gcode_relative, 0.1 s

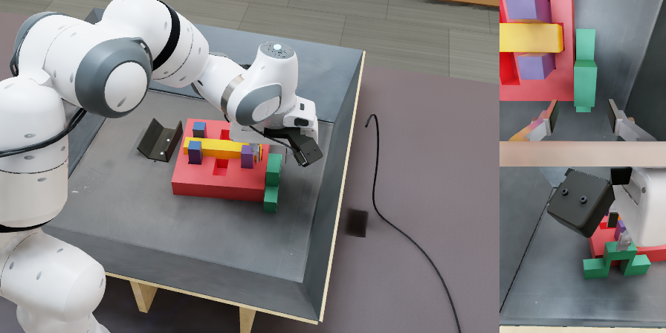R 521 -264 131, -2 0 -100, 18 -98 0, 61. Camera -331 -448 1076, 64 18 -75, 27 -96 0

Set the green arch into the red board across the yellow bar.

G91 G1 X0.0 Y0.0 Z0.0 A0.0 B0.1 C0.1 S59.9
